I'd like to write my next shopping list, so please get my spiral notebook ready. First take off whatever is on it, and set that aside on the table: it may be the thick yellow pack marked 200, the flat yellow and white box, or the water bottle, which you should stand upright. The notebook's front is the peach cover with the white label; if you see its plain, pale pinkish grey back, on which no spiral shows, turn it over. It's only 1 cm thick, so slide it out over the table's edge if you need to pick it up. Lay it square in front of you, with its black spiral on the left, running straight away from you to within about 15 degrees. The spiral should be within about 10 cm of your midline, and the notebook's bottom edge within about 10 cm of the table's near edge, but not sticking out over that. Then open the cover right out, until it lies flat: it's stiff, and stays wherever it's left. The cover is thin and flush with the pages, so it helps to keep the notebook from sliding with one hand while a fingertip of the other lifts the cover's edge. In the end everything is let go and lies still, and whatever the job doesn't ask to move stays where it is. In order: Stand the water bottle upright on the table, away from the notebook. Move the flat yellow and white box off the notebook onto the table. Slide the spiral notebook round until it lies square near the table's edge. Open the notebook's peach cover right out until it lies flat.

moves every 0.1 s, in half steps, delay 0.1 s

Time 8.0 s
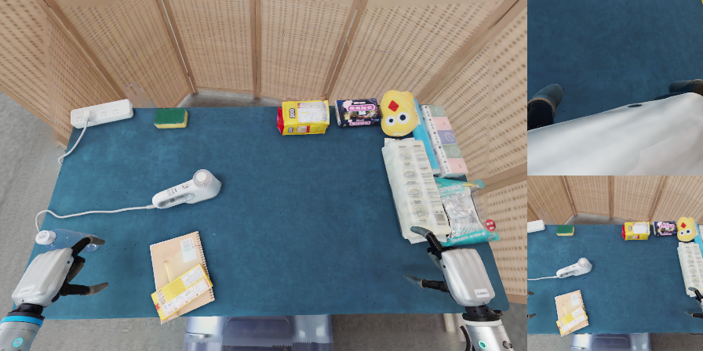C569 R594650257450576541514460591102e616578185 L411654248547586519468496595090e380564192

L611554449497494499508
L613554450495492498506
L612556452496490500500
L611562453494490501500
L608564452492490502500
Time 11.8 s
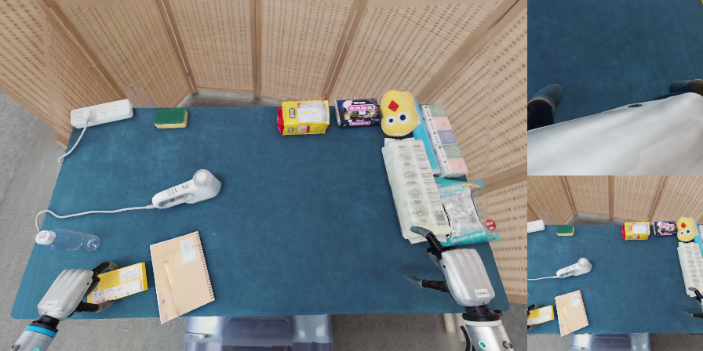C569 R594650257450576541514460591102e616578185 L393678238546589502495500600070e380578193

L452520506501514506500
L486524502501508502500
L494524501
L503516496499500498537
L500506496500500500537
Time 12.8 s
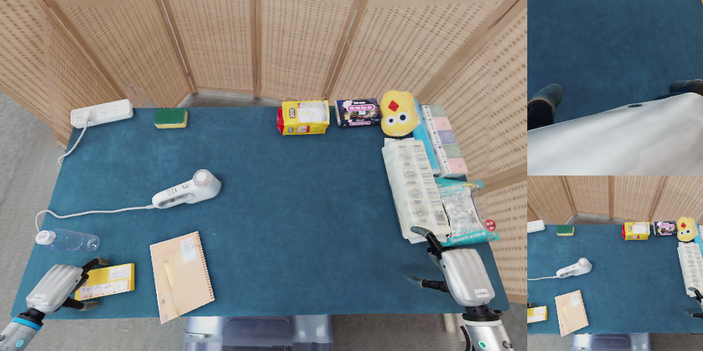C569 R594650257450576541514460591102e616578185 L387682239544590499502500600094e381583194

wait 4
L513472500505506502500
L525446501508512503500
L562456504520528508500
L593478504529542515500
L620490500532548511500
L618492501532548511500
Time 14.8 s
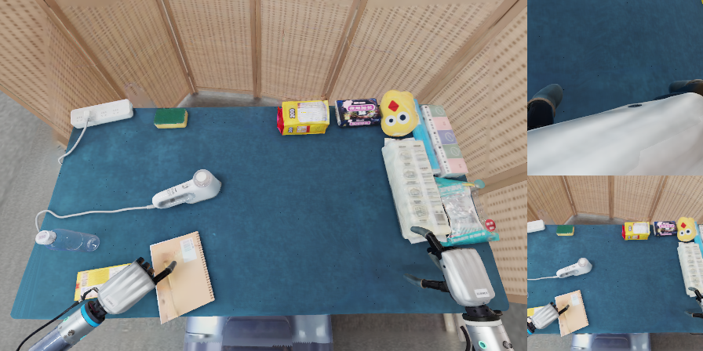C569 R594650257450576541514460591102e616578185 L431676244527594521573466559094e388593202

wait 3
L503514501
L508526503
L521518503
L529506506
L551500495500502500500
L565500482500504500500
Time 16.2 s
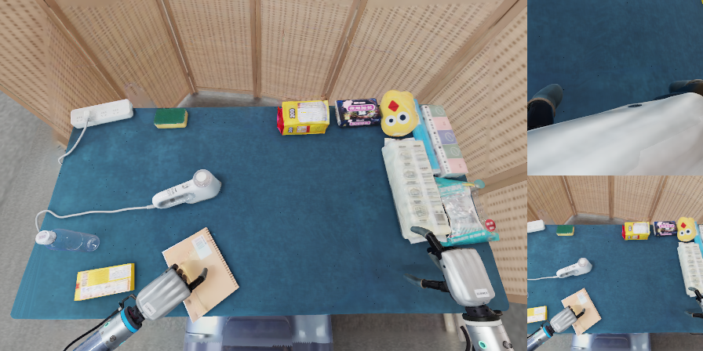C569 R594650257450576541514460591102e616578185 L456679240527594521576466555094e391597205

L580500495501508502500
L581498498501508502500
L581500503501508502500
L577500507501508502500
L573500509501508502500
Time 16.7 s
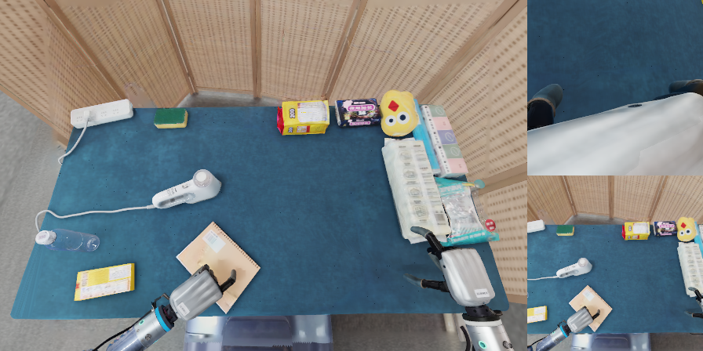C569 R594650257450576541514460591102e616578185 L475679240525594522581467549094e396600210

L565498511501508502500
L561498511501508502500
L534498506
L513498500
hold
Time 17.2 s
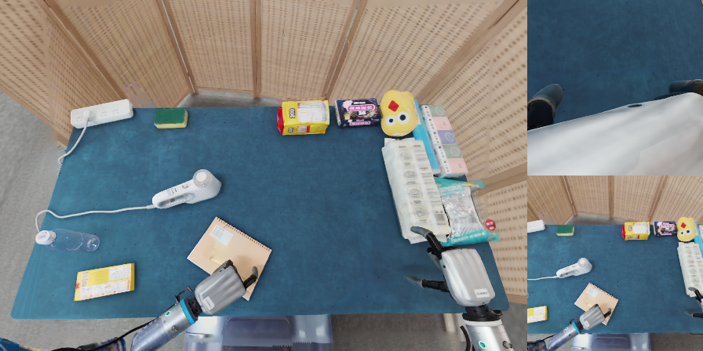C569 R594650257450576541514460591102e616578185 L485679242525594522583468545094e401603214

hold
L533502508502506504500
L566502517504512509500
L582498523506514508500
L581500525503512507500
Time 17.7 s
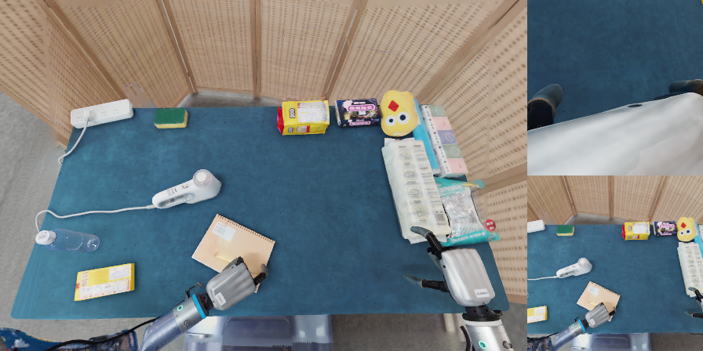C569 R594650257450576541514460591102e616578185 L495680246521595523587471539094e406604218

L577502531506512508500
L573502536506514508500
L571502541506514508500
L567502547509514509500
L558502547508512507500
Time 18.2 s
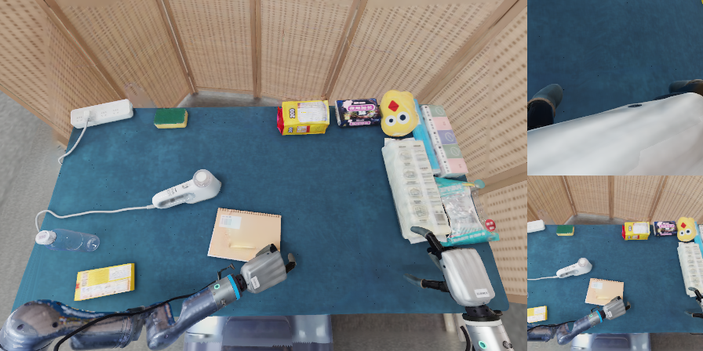C569 R594650257450576541514460591102e616578185 L513680256517595527593476527094e417604227

L551504546508510507500
L529502528504506505500
L511502508
hold
hold
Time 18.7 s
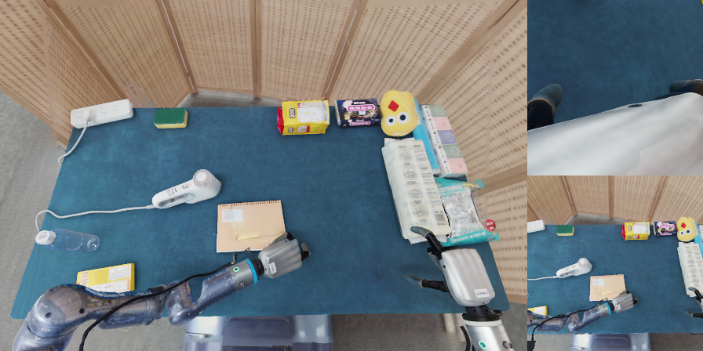C569 R594650257450576541514460591102e616577187 L520681262516595528595477522094e424603231

hold
R450510515488496499500 L499496489
R402520532477490498500 L501490479
R375520540473486500500 L466468476496496497500
R380520542472488498500 L430448478494492496500
R377520539470488499500 L391454486493486495500
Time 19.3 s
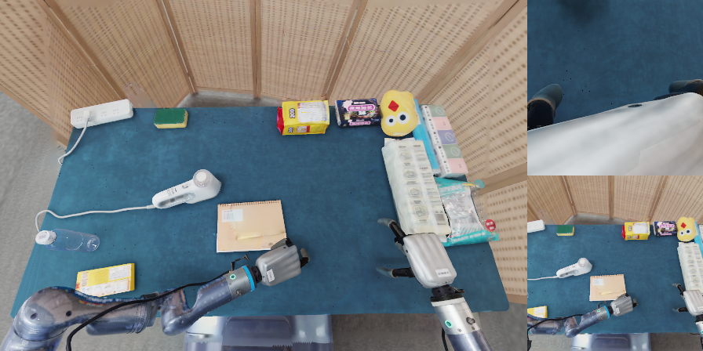C569 R572655263451584523506476597102e614574197 L514675257516595528594477524094e417600229

R379522539472488498500 L373466486489482492500
R379522539472488498500 L365472487489482492500
R374524539471490501500 L365470487491482491500
R370520538471488501500 L363470488494482492500
R371520536470488499500 L364470486492480493500
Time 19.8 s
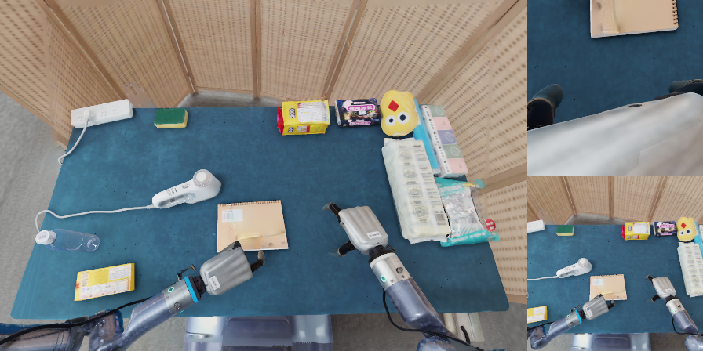C569 R539662274453588494495504600102e600571221 L479666252522596520586472542094e395586220

R372518539472488498500 L367470487492480493500
R372520539472488498500 L367470487491482491500
R372522538472488498500 L365470487492482493500
R371522536470488499500 L362470487493482495500
R373526530470486499500 L364470486492482493500
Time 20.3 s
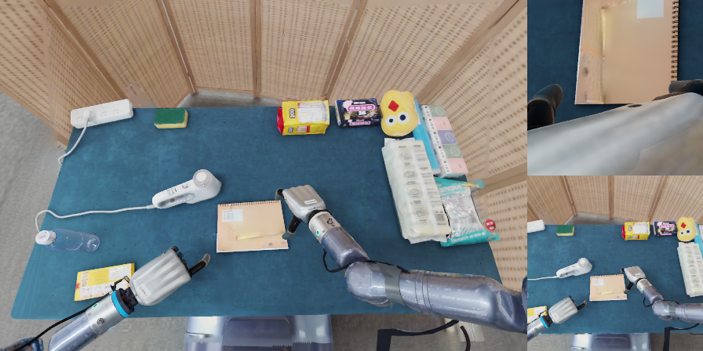C569 R512667284457585470487527595102e573567239 L450659248527595515576469557094e385574210

R373528528470486499500 L364472486492482493500
R372532524470486497500 L366470485493482495500
R388538521471490496500 L367470482493482495500
R414518506481490498500 L420482490496490497500
R458506491494488496500 L472494498
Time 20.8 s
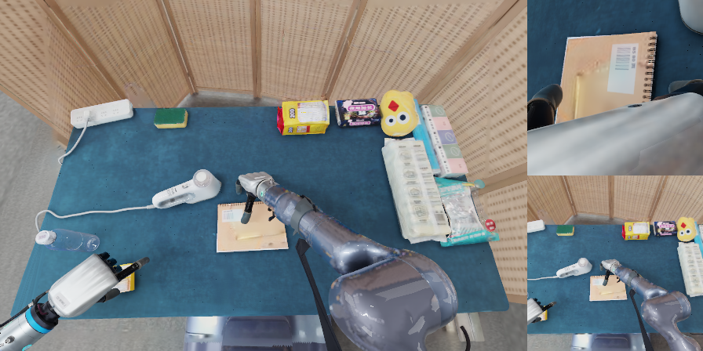C569 R485674292461576448481548585102e535566242 L419653244531594512565470570094e381568202

R489502492501492497500
R504502498
hold
hold
hold
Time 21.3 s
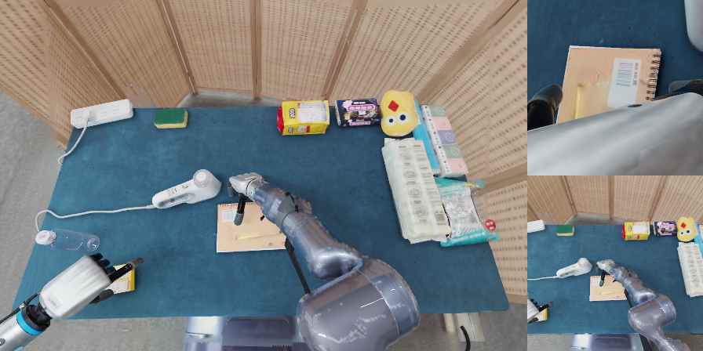C569 R483675291464577447478548585102e530569240 L419653244531594512565469569095e380568201

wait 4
R500514496
R500528491
R498524477498498501500
R497510466497496499500
R483496451497480495500
R469492441497464488500
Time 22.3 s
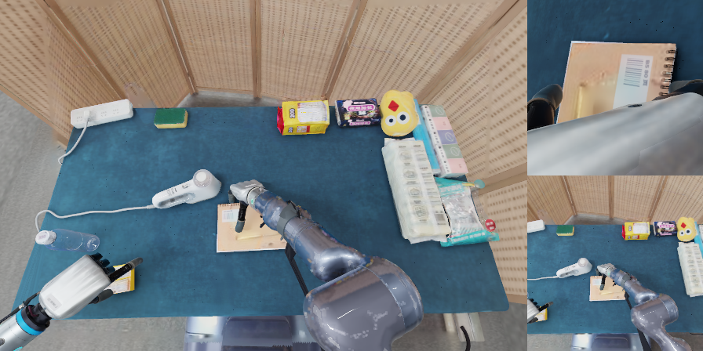C569 R483678285469577445475549583102e529568240 L419653244531594512565469569095e380567201

R466492425494458487500
R477496420495458485500
R487498413497462484500
R496500409497462484500
R508502405498464486500
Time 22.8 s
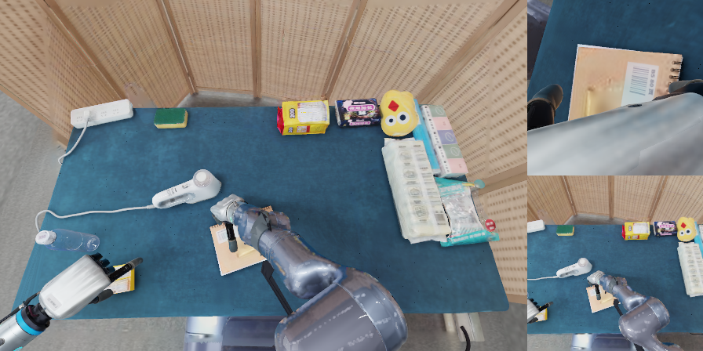C569 R478676268499579439455554571102e522561237 L419653244531594512565469569095e380567201

R516504404498466486500
R525504406499468485500
R535504407499470485500
R546504411501472484500
R553504417501472484500
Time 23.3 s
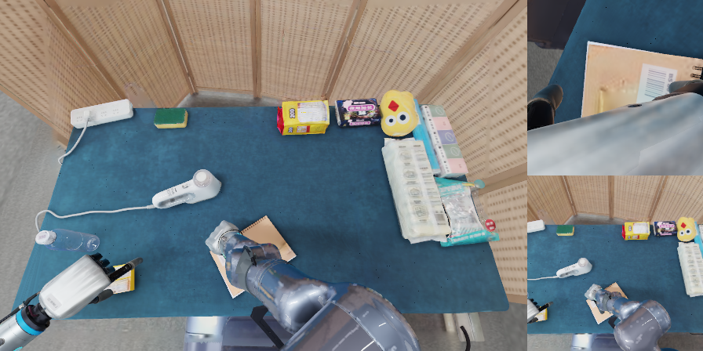C569 R484675250524580446444557560102e520553234 L419653244531594512565469569095e380567201

R561506424504474485500
R567506428504476485500
R574506433505478487500
R580506439505478487500
R574506451505482487500
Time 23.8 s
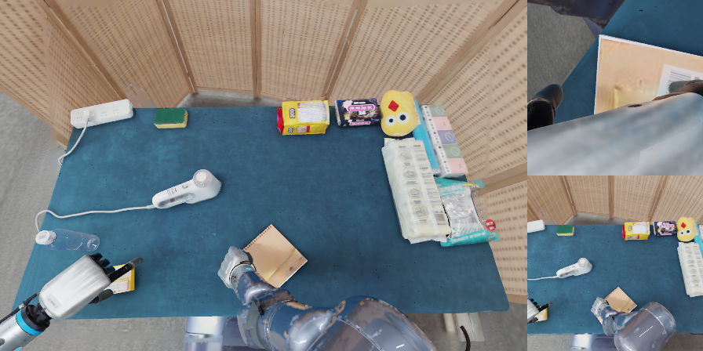C569 R499675236543582461438558553102e520548233 L419653244531594512565469569095e380567201

R569506460504486489500
R549506472500492491500
R530506483497498493500
R520506486496500495500
R520506486496500495500
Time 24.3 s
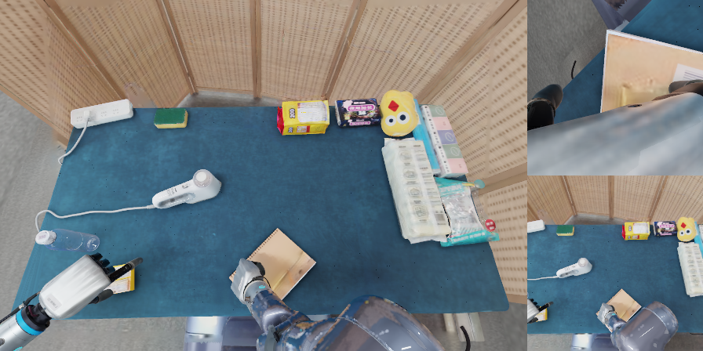C569 R504675233546582465437558551102e521547233 L419653244531594512565469569095e380567201

R520506486496502495500
R518506487496502495500
R518506487496500495500
R518506487496500495500
R518506487496502495500
R518506487496502495500
R518506487496502495500
R518506487496500495500
R518506487496500495500
R518506487496502495500
R508494494498500496500
R500482500500500500500
R481478520502498504500
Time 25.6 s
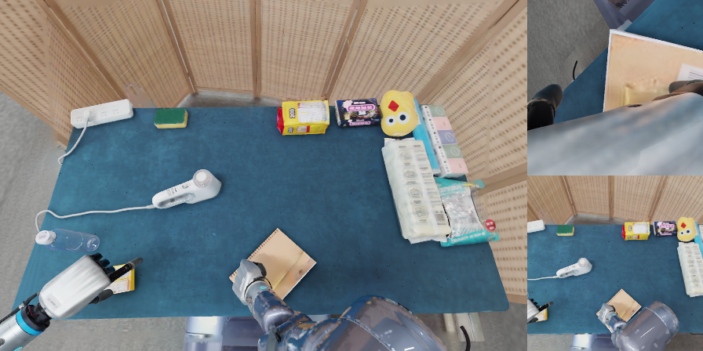C569 R505673233547581465437559551102e521546234 L419653244531594512565469569095e380567201

R461480543503496507500
R452494552504494509500
R450506553505492511500
R456514546503494507500
R462516536
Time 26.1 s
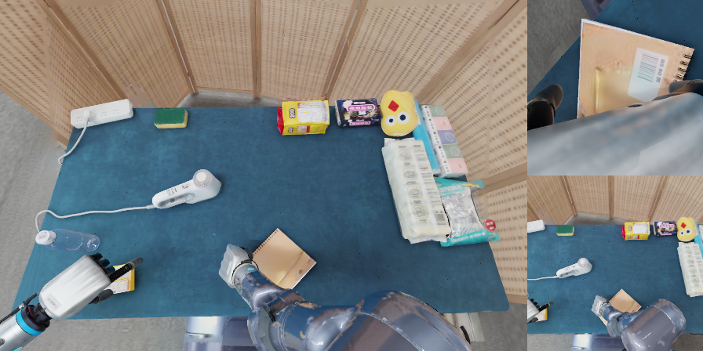C569 R493672246542586470430552550102e523546234 L419653244531594512565469569095e380567201

R480510519
R497504504
R501504497
hold
hold
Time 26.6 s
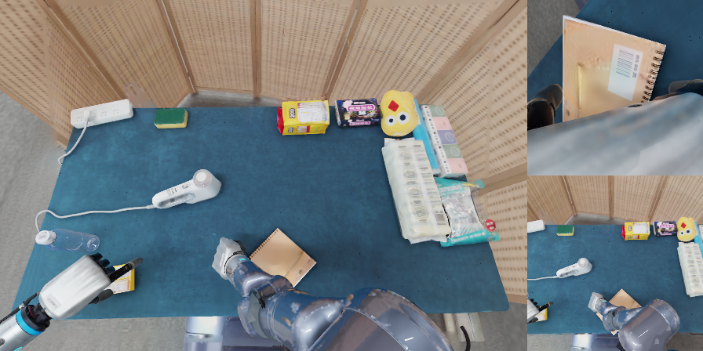C569 R491673247542585470430552549102e522549235 L419653244531594512565469569095e380567201

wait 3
R505514496
R507528492501500502500
R516522483
R522508476
R526500467
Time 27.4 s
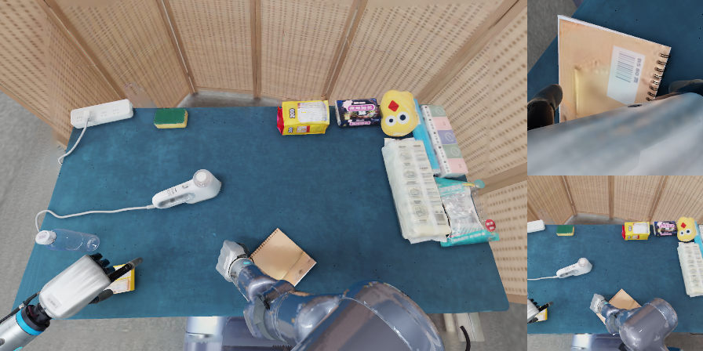C569 R495677243542586471430551550102e523552236 L419653244531594512565469569095e380567201

R528498466
R535500461498502501500
R537500462
R540500463
R543500466500502500500
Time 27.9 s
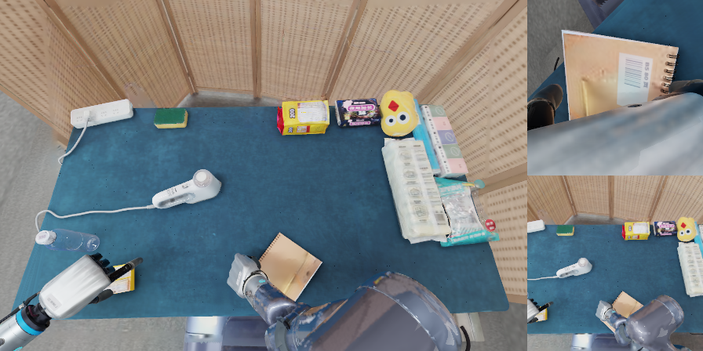C569 R502677236541586470430551550102e527552238 L419653244531594512565469569095e380567201

R547502468
R550502469
R532502480
R516502488
R506500495
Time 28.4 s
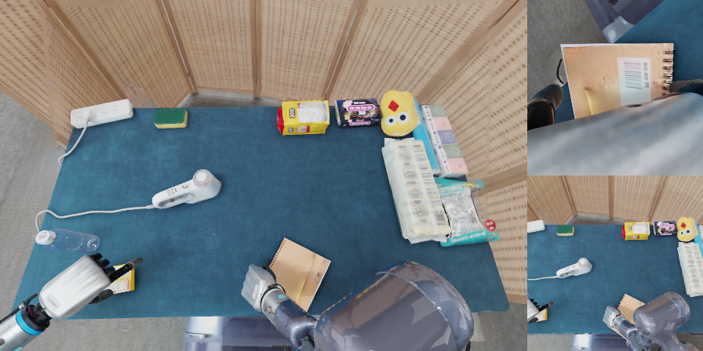C569 R510677231541586470430550551102e530554240 L419653244531594512565469569095e380567201

R505502496
R505502497
R505502497
R505502496
R503500496
R504500498
R504500498
R503500496
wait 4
R493478503
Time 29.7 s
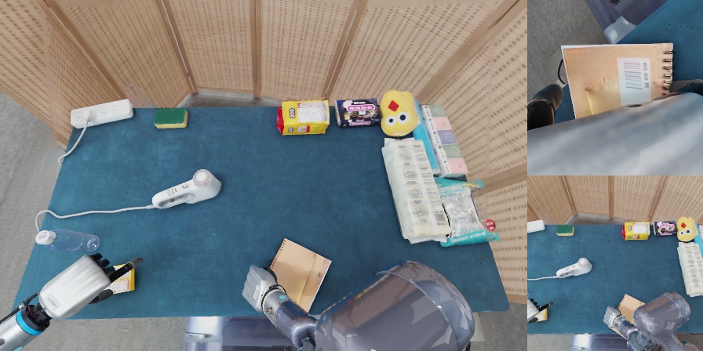C569 R510677230541586470430551551102e533554241 L419653244531594512565469569095e380567201

R485456510
R494464529507488519491
R511482541512476534491
R540500532519476540487
R541506525529478542492
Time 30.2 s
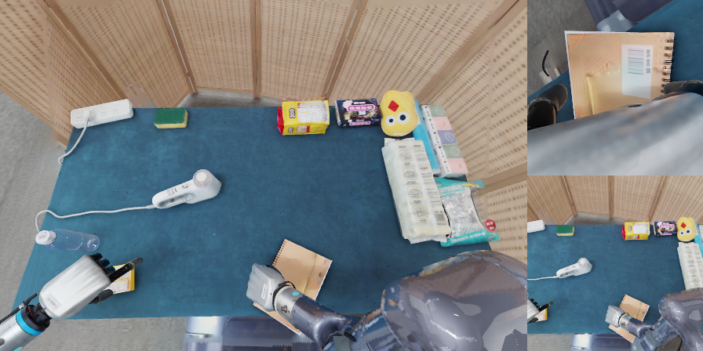C569 R515672235530593481417536542089e551556242 L419653244531594512565469569095e380567201

R548508503533482540488
R552504497537484535492
R557500488537482535489
R558494487538482537492
R555498489536480538500
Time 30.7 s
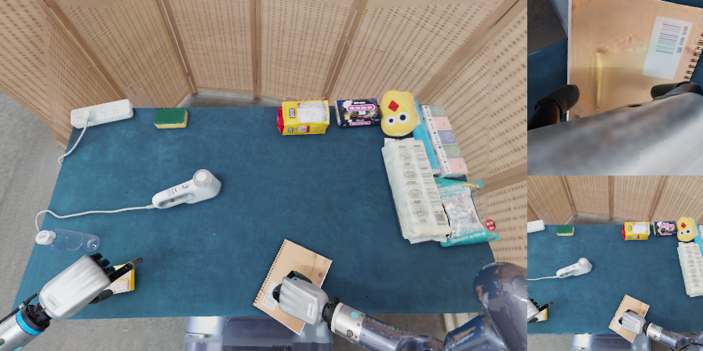C569 R531674233497599517405492529067e586580232 L419653244531594512565469569095e380567201

R547500491534480539500
R537510493536480538500
R530520492536480538500
R511510495522488523500
R496496497510496511500
